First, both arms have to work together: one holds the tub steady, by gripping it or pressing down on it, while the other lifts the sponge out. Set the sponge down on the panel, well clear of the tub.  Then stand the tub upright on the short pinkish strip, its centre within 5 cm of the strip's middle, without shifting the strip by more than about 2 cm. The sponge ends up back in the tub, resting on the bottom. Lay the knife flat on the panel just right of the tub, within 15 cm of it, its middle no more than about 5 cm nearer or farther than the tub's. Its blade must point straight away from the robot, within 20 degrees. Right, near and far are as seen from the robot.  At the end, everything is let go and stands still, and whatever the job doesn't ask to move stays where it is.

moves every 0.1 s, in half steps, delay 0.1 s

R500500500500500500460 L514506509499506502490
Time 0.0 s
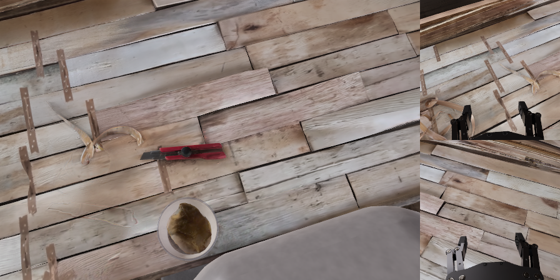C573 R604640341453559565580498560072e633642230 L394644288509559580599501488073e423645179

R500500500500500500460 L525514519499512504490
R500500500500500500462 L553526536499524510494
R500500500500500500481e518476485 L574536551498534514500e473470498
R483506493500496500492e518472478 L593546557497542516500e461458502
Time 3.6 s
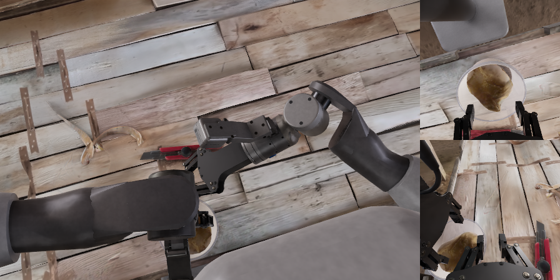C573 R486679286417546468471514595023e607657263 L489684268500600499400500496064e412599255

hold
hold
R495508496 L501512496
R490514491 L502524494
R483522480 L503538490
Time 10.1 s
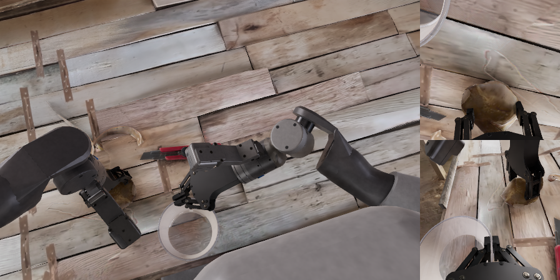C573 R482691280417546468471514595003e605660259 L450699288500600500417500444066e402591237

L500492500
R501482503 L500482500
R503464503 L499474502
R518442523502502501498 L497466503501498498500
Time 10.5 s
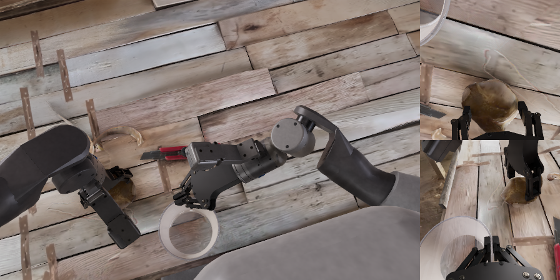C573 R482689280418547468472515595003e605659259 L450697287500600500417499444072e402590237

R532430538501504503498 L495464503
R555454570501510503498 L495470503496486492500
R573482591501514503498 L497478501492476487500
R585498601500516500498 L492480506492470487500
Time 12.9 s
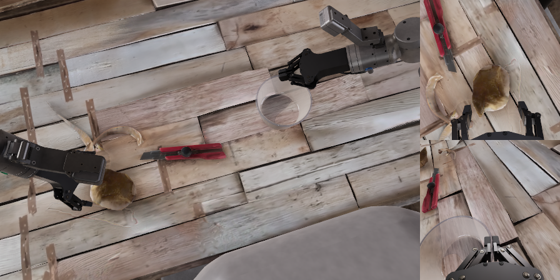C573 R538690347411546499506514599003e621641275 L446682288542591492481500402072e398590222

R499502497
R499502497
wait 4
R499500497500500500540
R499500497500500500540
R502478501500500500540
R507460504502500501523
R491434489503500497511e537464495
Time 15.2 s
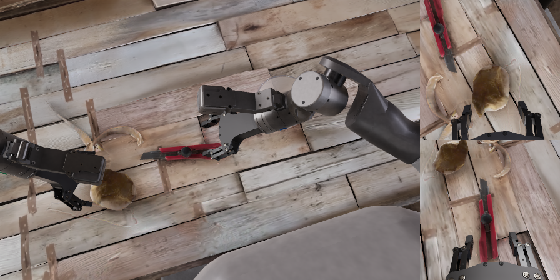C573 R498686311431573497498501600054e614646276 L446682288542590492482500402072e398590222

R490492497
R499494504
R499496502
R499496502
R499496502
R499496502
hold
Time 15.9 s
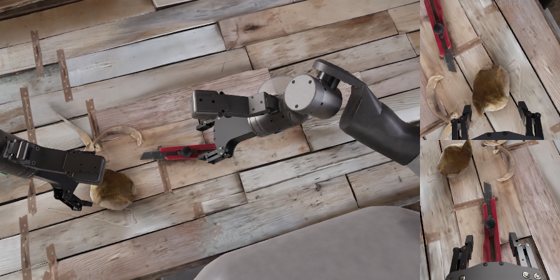C573 R495686309432573497496501600054e612646277 L446682288542590492482500402072e398591222

hold
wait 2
R489516501500496500500 L506514500
R480532502500492500500 L513528500
R469552498501488498500 L521548494
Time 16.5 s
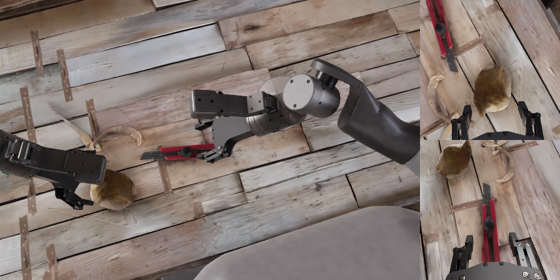C573 R494687309432573496495500600054e611647277 L447683289542590493482501402072e398591223

R463562498501486498500 L526562492
R468554496498492499500 L522560490
R478544497 L515552492
R482532496 L506540496
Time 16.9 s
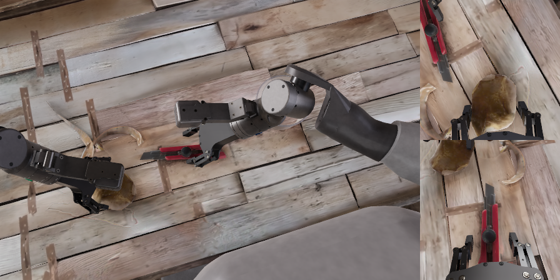C573 R488697309432573492488500599054e605648280 L451694288542590493482501402072e399593227

R485530493 L502534494e501524509
R493518496 L501518498e499520502
R499508496 L501506498
R499504496
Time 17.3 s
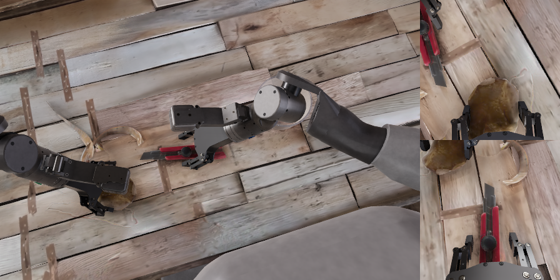C573 R486701309432573492488500599054e603650279 L452699288542590493481501402072e399596229

R499504496
R499504496
R499502497
hold
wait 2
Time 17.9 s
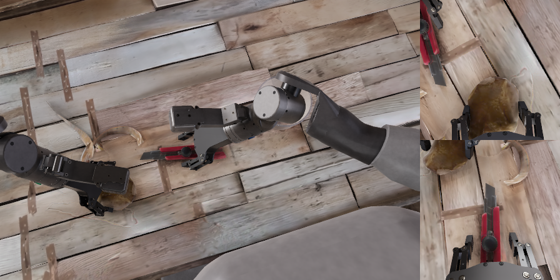C573 R486701309432573492488500599054e603650279 L452699287542590492482500402072e399596229

hold
R501500498500500500460 L500500500500500500479
R501500498500500500461 L500500500500500500479
R500500500500500500473 L500500500500500500486
R502500501500500500484 L500500500500500500493
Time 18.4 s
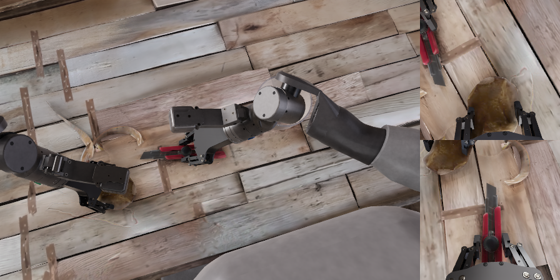C573 R486701309432573492488500599032e603650279 L452699287542590492482500402058e399596229

R502500501500500500484 L500500500500500500494
R500500500500500500484 L500500500500500500494
L500500500500500500504
R499482502 L500490500
R499464502499500502490 L500478500
R500428506500500506490 L501454503
R501404511500500506490 L503436503
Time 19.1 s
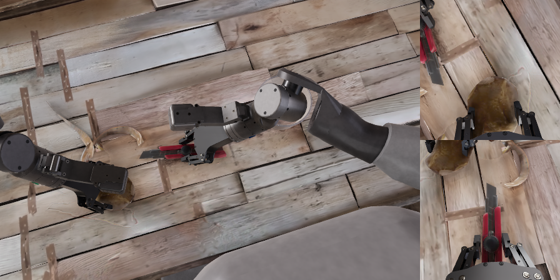C573 R486697308432573491488501599032e603649280 L452696287542590492482499402057e399595228

R524404537502514507490 L511424510
R545418561504530506490 L519422513
R575452581503544503490 L542432526502494501500
R587470589501548504490 L560446534502486501500
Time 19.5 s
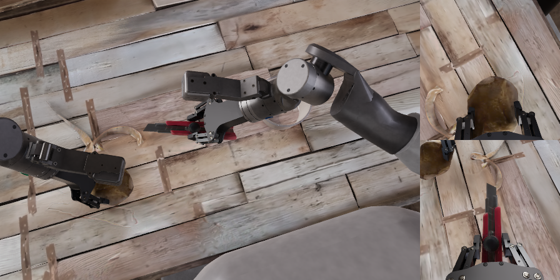C573 R492680317429570502503500600032e609647279 L454683288542590492484499401057e398592226

R596484594499550502490 L581470541502486501500
R595484596499552502490 L590488546502484501500
R596484594499552502490 L595498544500486500500
R596482592501552503490 L594500541500486500500e526522567
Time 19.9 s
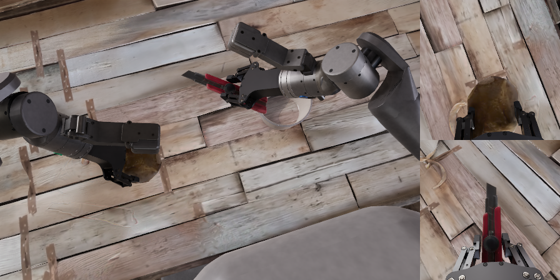C573 R512677337434570528539499592032e615650269 L470677298542591499497500400057e401590235

R604486576501556504490 L593502543500484500500e528532568
R613490560499558504490 L598502542501482498500
R623502529497558503490 L595502544501484498500
R628504508497558501490 L595500544500484500500
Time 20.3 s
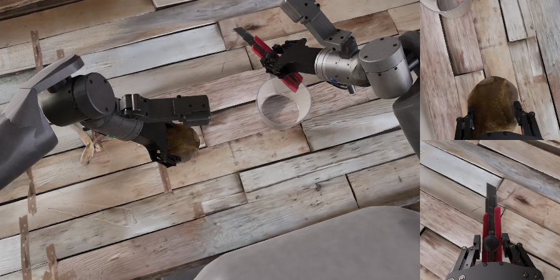C573 R534674352450569553572500569032e613655258 L488678307542591504510500401057e408595249

R633516484497554497490 L593500545500484500500
R631518471497552497490 L597500544501484498500e557548563
R602532466496544499490 L595502544500484500500e563554558
R577542470496536499490 L598502540499484497500
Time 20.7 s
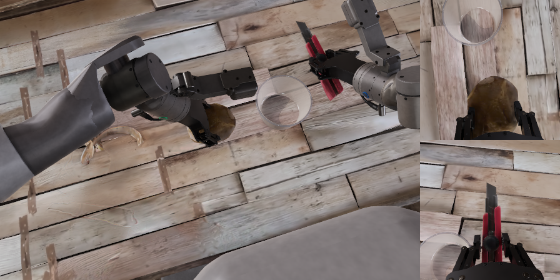C573 R558676351471570566592500540032e616657244 L504678315541591510522501402057e417600261

R548556476496520501490e524484453 L598500542499484497500
R528562480496506501490e557462474 L595500544499482497500
R521574482493500496490 L588500539501484498500
R507576483494500498490 L580500532501486498500e573514534
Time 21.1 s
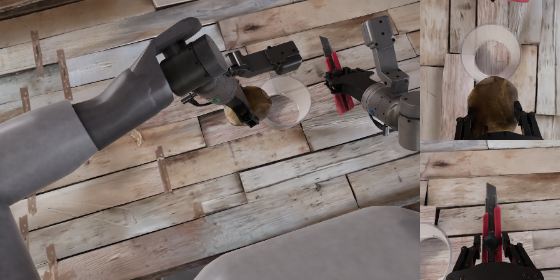C573 R569686347482571568597500525032e619655233 L522679325539591515534500406057e432609272

R504562489 L565500525498488499500e560498528
R501548490e518486502 L548498526501492503500
R501536496e517488507 L534498519502494501500
R503530499 L528498511
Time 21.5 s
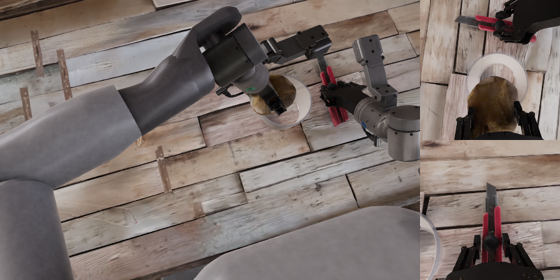C573 R570699344483572567597501525032e623652231 L536679331538591519543501410057e445611277

R501516498 L516500503e514482509
R500506500 L508498501e506480506
L499498504
hold
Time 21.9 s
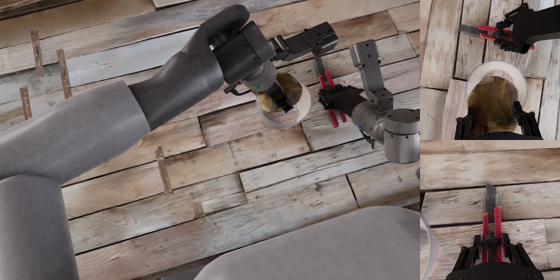C573 R570701344483573567597500525032e624651232 L538679332538591519544500410057e448610278

hold
L504498499
L504498499
hold
hold
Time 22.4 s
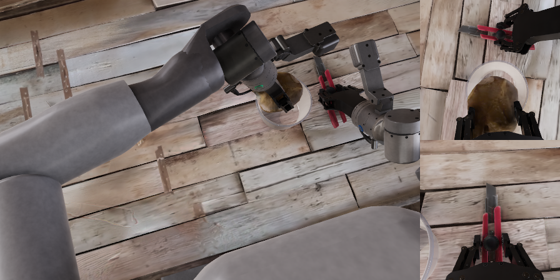C573 R570701344483573567597500525032e624651232 L539679332538590519544500410057e448610278

hold
R502498501498500499514 L506508500
R500498500498500499514 L512518502
R501478498500500500511 L518536502
R501458498 L522546503e529498507
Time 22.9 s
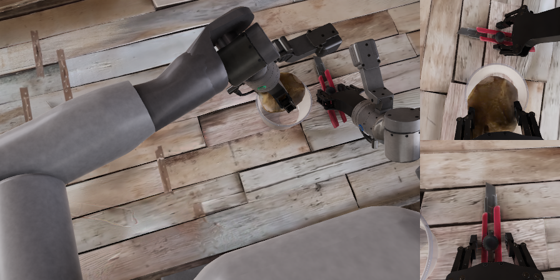C573 R570701344483573566597500525043e624651232 L541681332538590519544501410057e450610279

R517430506 L517544499e525494508
R536412514 L504536506
R554416528e541464524 L503534505
R562428535e553450530 L504538501
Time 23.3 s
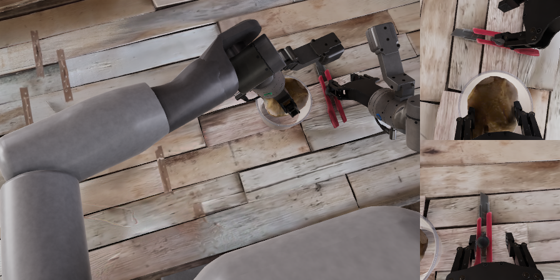C573 R574688345482574565597501525044e626650233 L544688333538590519544501410057e454611280

R556452529 L503534499
R539470517 L501528498
R517488506e522474509 L501516498e506496502
R506496502e517480506 L498508499e504494501
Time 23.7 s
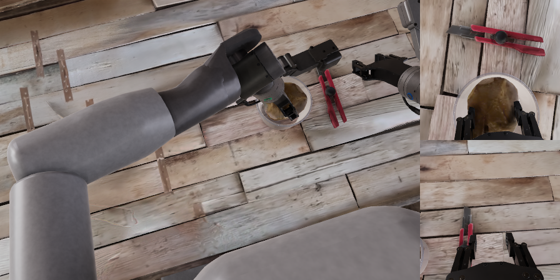C573 R583679350482573566597501525044e633643237 L545694333538590519544500410057e455613280

R503502497 L496502505
R499502496
hold
hold
